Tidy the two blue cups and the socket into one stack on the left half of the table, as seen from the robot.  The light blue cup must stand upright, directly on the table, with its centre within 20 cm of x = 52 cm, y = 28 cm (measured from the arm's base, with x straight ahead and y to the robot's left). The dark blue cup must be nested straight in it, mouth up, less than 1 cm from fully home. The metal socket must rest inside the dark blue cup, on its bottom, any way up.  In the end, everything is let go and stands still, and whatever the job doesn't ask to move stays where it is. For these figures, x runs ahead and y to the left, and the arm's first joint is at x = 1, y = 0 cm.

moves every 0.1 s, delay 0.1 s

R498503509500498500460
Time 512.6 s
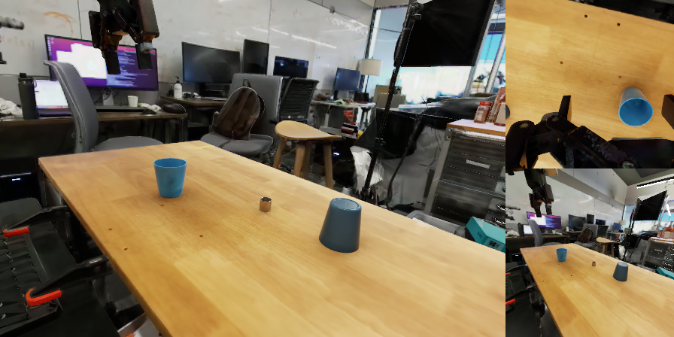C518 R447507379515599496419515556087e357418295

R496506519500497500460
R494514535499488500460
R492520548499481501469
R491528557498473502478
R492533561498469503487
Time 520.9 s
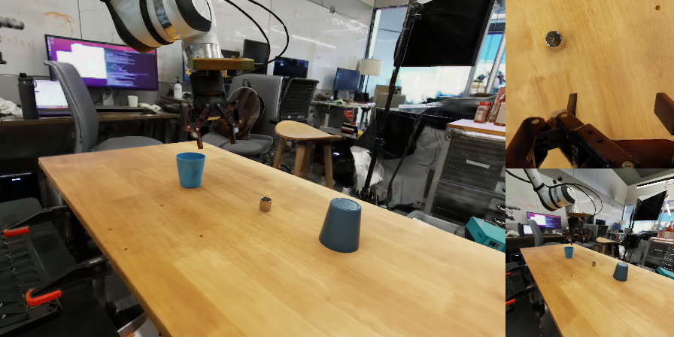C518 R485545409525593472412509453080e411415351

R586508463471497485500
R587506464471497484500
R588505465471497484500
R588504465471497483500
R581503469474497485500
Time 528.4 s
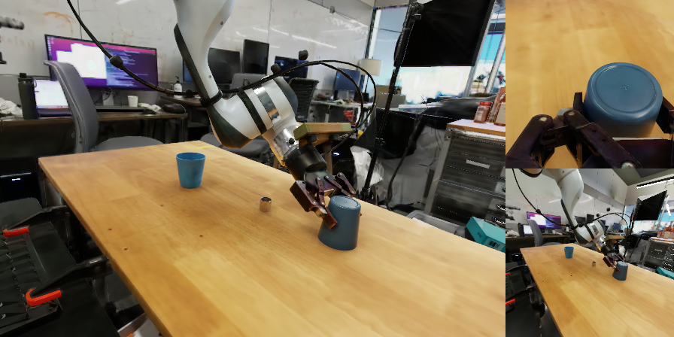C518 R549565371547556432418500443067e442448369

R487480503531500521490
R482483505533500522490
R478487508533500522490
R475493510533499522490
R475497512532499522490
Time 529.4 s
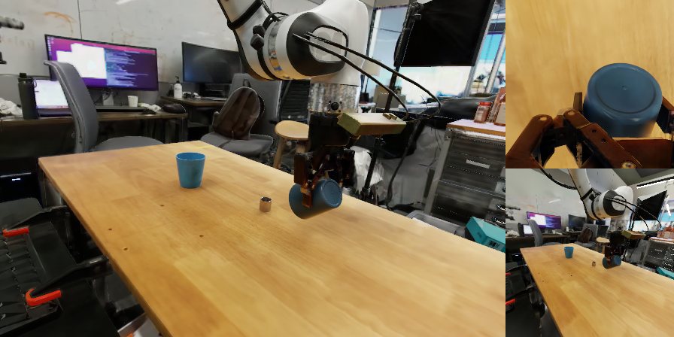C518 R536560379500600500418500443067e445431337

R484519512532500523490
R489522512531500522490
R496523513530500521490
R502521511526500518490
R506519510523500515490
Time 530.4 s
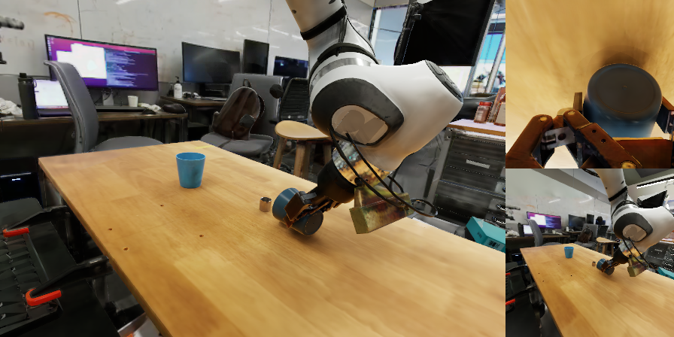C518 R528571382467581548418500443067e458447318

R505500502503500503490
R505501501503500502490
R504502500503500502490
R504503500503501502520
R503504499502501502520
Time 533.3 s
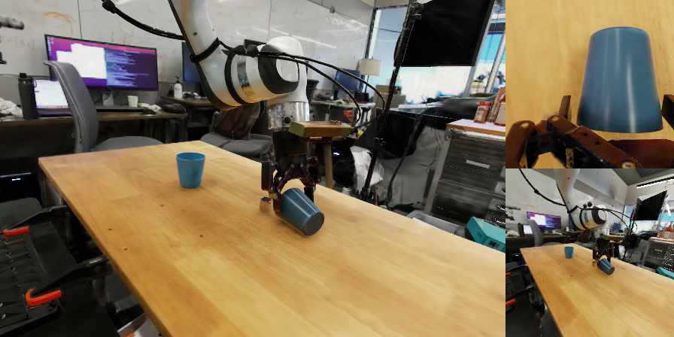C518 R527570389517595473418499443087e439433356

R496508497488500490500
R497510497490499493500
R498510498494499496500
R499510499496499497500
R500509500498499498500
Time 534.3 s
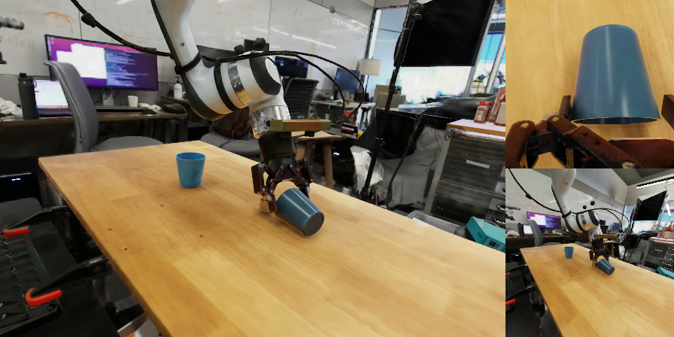C518 R526571387528587459417500444087e435435364

R500502504
R501500503
R502499501
hold
hold
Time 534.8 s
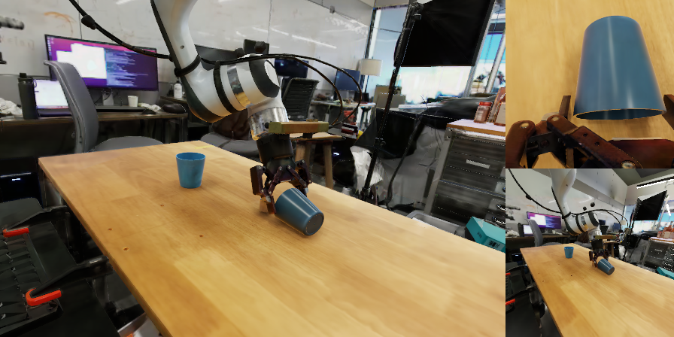C518 R525571389529587459418500443087e436436364

hold
hold
hold
hold
hold
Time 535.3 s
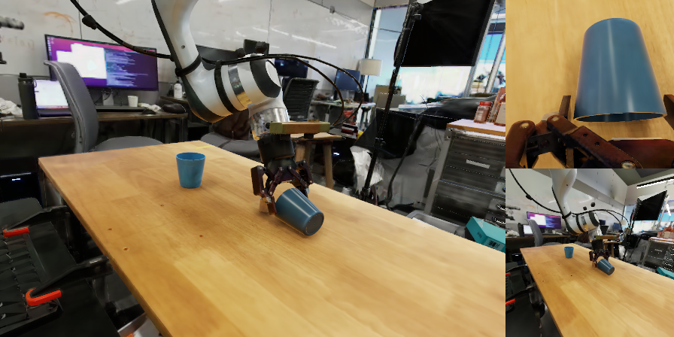C518 R526572388528587459417501444087e436436364

R497499504
R495498508
R495498507
R497498505
R498498501
R499497500
R499498499499500500460
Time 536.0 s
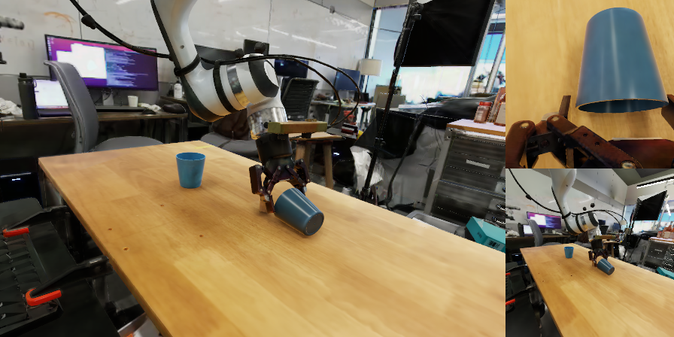C518 R525572390529587460418501443087e436436364

R499498499499500500460
R498498499499500500460
R498498499499500500460
R498498499499500500460
R498498499499500500460
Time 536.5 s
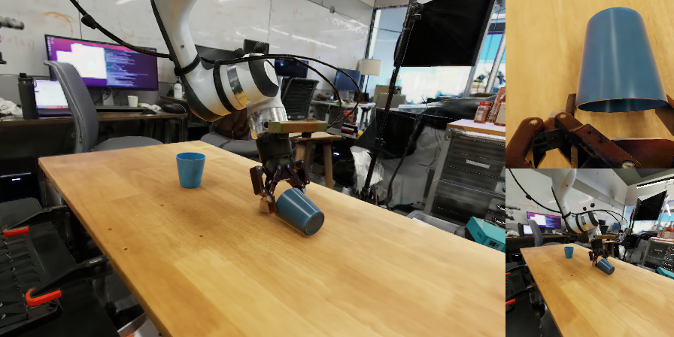C518 R525572390529587460418501443078e436436364

R498498499
R498498498
R499498497
R499498497
R499499498
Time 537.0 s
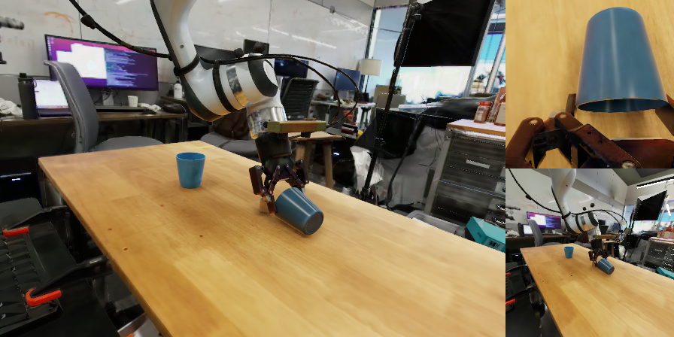C518 R525571391529587460418500442078e435436364

R499499498
R498491500
R498483500
R493467504503500502490
R488454507506500505490
R477446513514500511490
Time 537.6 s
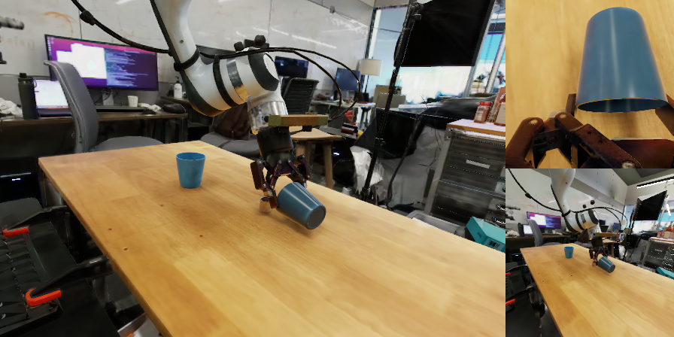C518 R525567391529587459418501443078e434433362

R467443518521500517490
R460445521527499520490
R456448521529499521490
R452455523530498521490
R449460526531498521490
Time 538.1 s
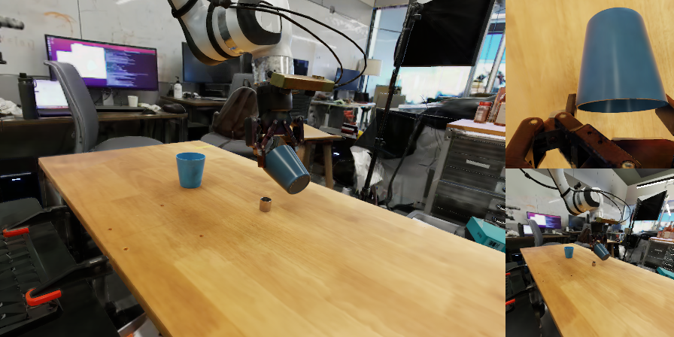C518 R515548399511598484417500445078e426421351

R448467530531498521490
R448470532531498521490
R448474533531499520490
R449477534531499519490
R450480535531499519490
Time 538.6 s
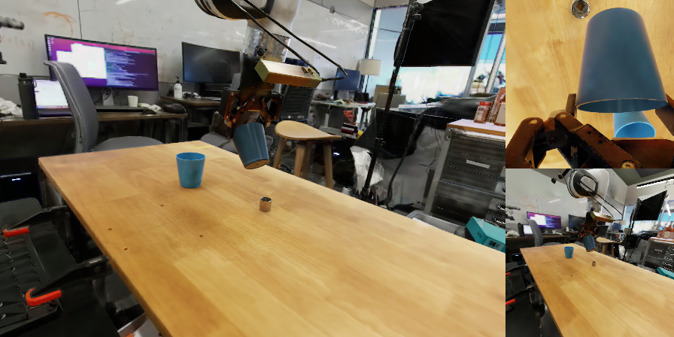C518 R495536412483596521417497444078e418415342

R450483535531500518490
R451487535531500518490
R452490535531501518490
R457494532527501515490
R462497531522502512490
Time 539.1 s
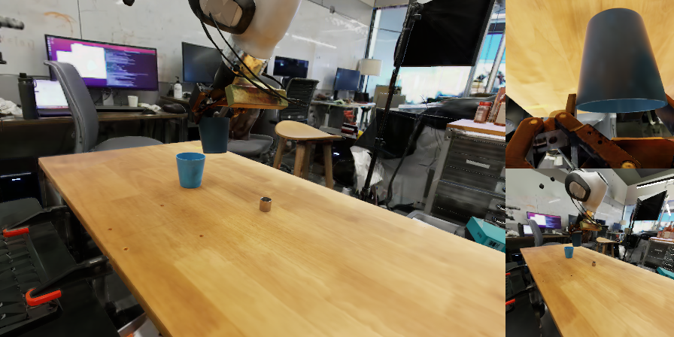C518 R473531426460574553418497442078e416413340

R470501527515502507490
R476503524511502504490
R485503519507501501490
R492503515505502499490
R500502511504502498490
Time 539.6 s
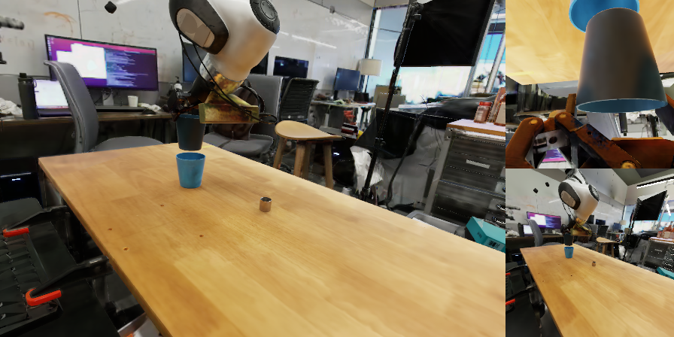C518 R459532434452562563419496442078e416414341

R505502508503503498490
R509502506503503497490
R511502505502503497490
R511502505502503497490
R511502505502503497490
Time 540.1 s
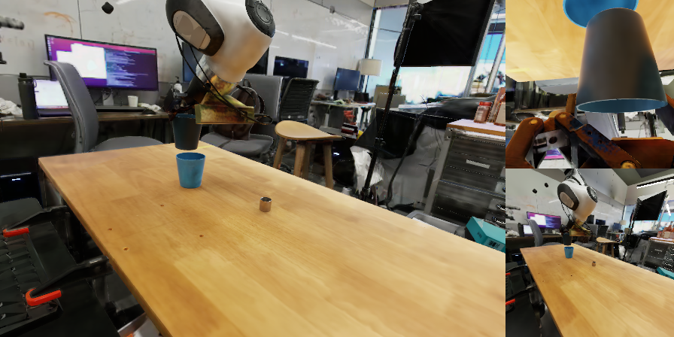C518 R458532435451561563419497441078e416414341

R509502504502503498490
R507502503502502498490
R504502501
R502502500
hold
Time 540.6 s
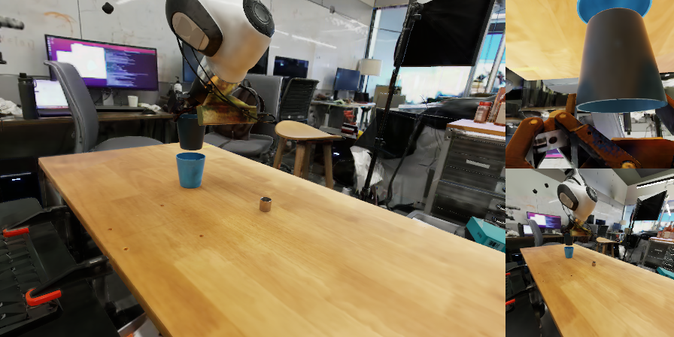C518 R460532436455561565418500443078e416414341

hold
hold
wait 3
R499508501
R498516501
R498534501500500501490
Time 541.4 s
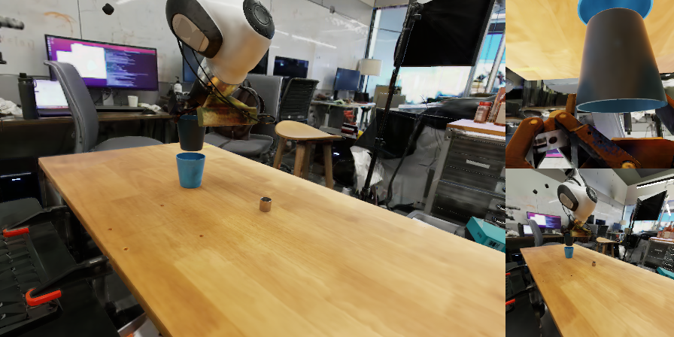C518 R460533436455560566418500443078e417414342

R498550501
R499554502
R499553503
R501540504
R503528507
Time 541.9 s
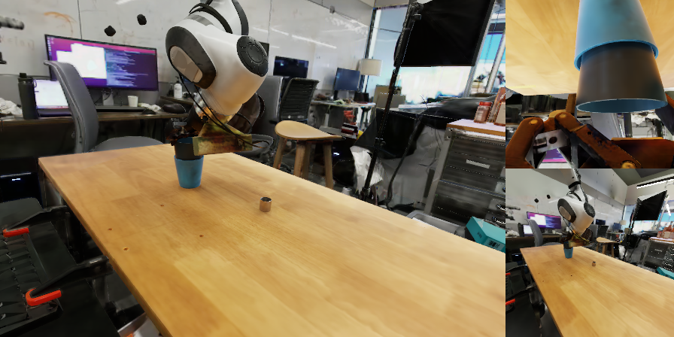C518 R458549435455560566417499444078e425419345

R505515508
R505506508
R505501507
R504501506
R503501506
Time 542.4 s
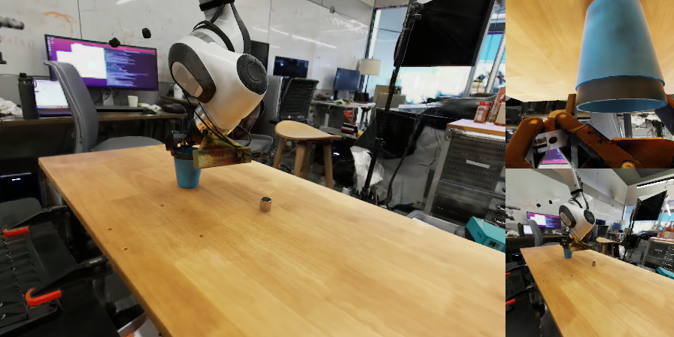C518 R459554435454560566417499444078e430422347

R503501506
R502501505499500500514
R502502504499500500510
R501502502499500500510
R501502499499500501505
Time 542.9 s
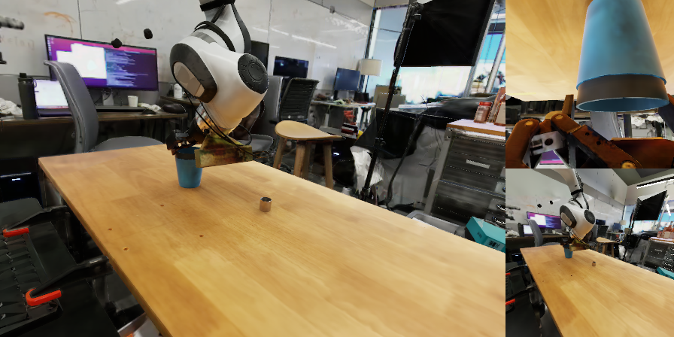C518 R459554437455560566418500443085e430422347

R501501498
R501501497
R500500498
R499499499
R498498499
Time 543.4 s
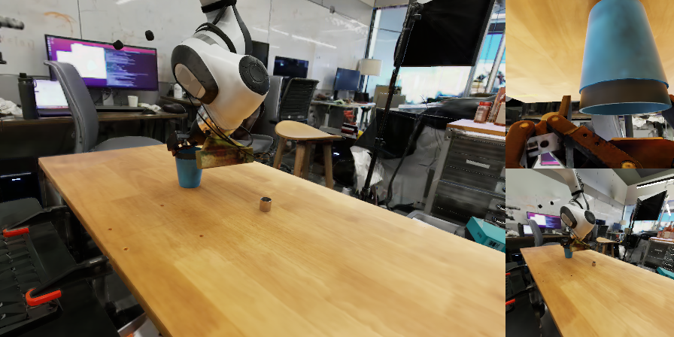C518 R460554437455560566417500444087e430423348

R498498500
R498498499
R499487497
R501475495
R509460488496499497500
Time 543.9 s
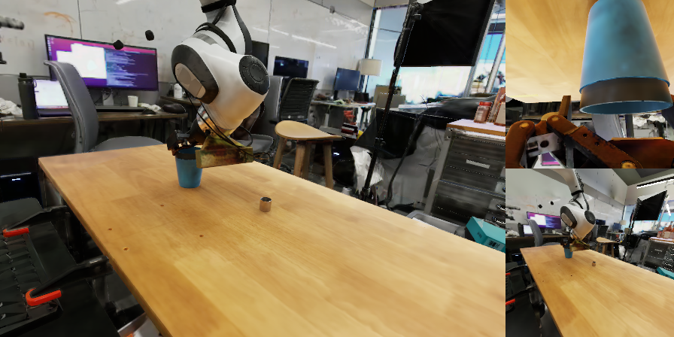C518 R460554437455560566417499444087e429422347

R517447481492499493500
R534449470484499488500
R546456461478500484500
R555472456474500481500
R561487455473501479500
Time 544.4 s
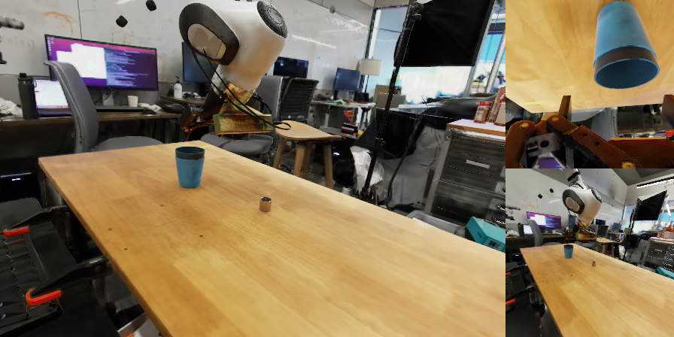C518 R471541429461575554418498443087e421416343

R564500456473501478500
R566506458473501479500
R567511460473500479500
R569515463473500479500
R560531471477500482500
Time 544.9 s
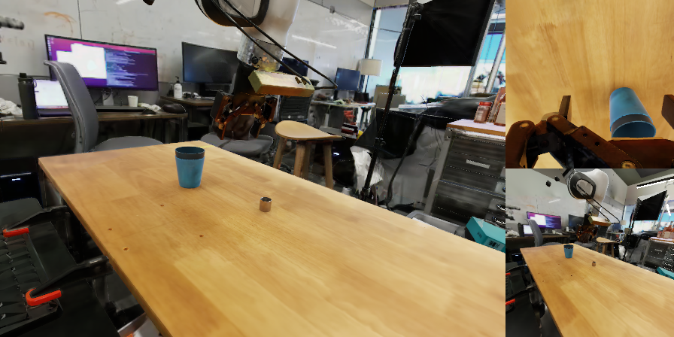C518 R495539411484596521418499443087e419415343

R551546478480500485500
R536564487488500490500
R525575494493499494500
R516572499498499497500
R511563501
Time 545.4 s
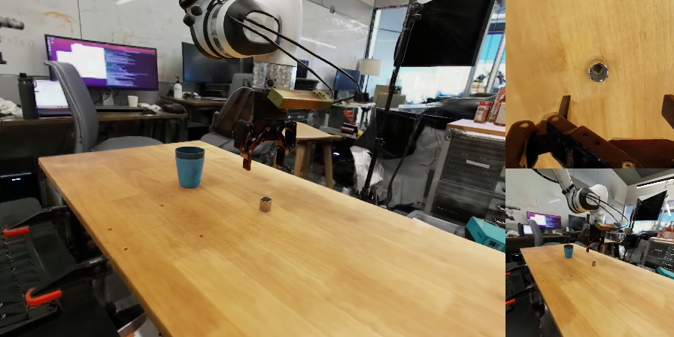C518 R509556402499600501417499444087e428422349

R508546503
R507532503
R506517504
R505508503
R504503503
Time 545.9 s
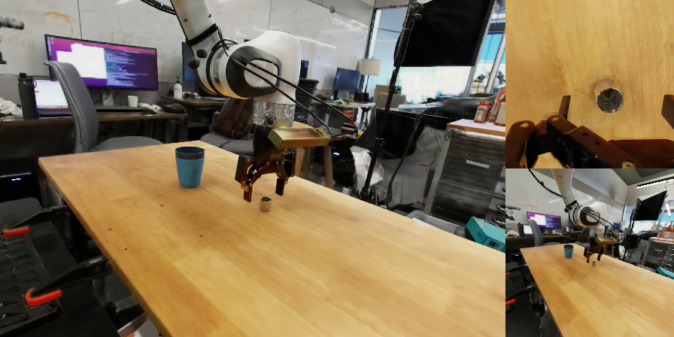C518 R511571402499600500417499444087e436429353

R503502502
R502502501
R502503501
R501503501
R500503500
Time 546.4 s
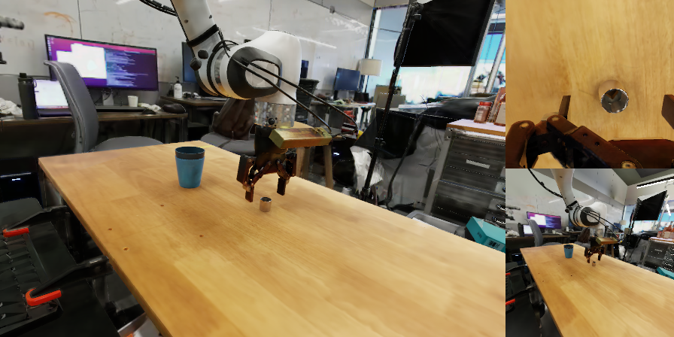C518 R512571402500600500418500443087e437430353

R499502500
hold
hold
hold
hold
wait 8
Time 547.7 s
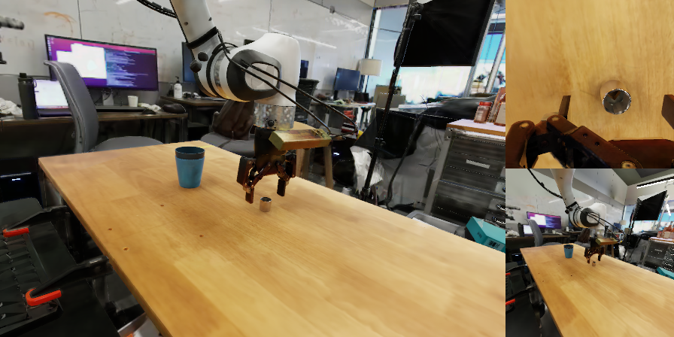C518 R512572402500600501418500443087e437430354

hold
hold
hold
R500499500500500500460
R500499500500500500460
R500499500500500500460
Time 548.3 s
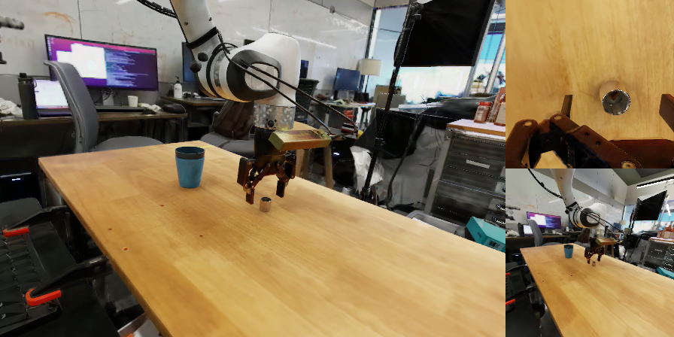C518 R512572402500600501418500443079e437430353

R500499500500500500460
R500499500500500500460
R500499500500500500460
R500499500500500500460
R500499500500500500461
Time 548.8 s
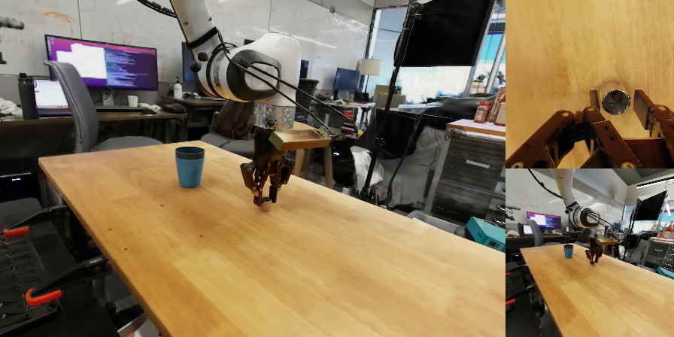C518 R512572402500600501418500443035e437430353

R499499500500500500470
R499500499500500501472
R499500500500500500472
R499499500500500500472
R499499500
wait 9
R500489500
R500478500
R494454503
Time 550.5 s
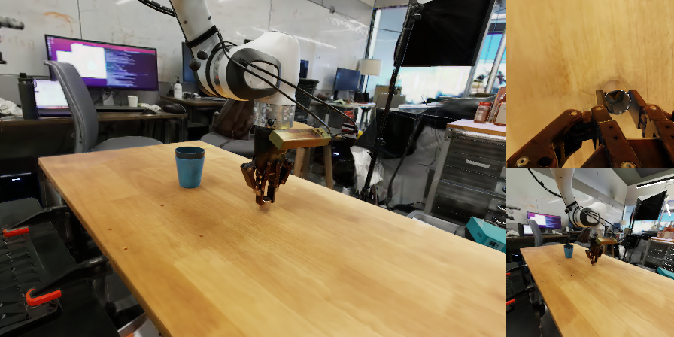C518 R512571402500600501418501443028e436429353

R486433506
R467425514
R451424522
R433440530
R421457536
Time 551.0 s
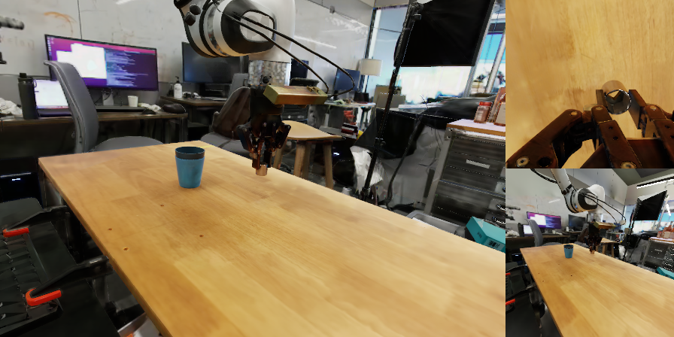C518 R506549408501600502418502443028e425420348

R416477539
R415490539
R425499535
R436502531
R453503524
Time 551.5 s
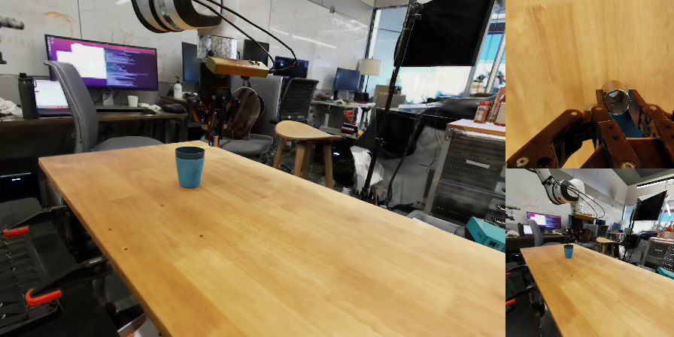C518 R476541425500600501418501443028e411413347

R465503520
R477503515
R485502512
R493501509
R498500507
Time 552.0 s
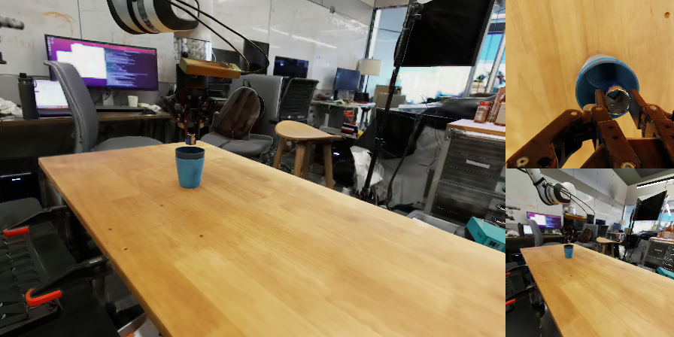C518 R462542431499600500418499443028e407413348

R501499505
R502499505
R502498505
R502499504
R501499503
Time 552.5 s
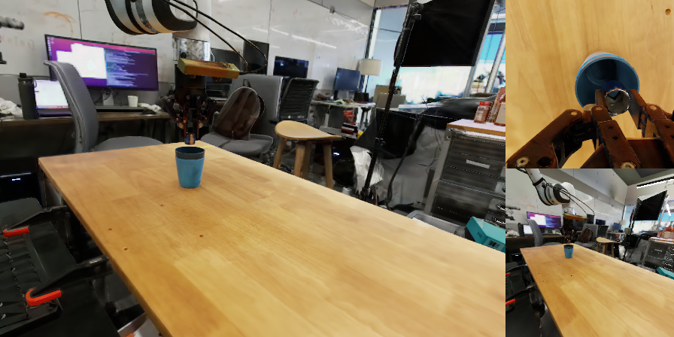C518 R462542431500600500418500443028e407413348

R501499502
R502499501
R502500501
R502500501
hold
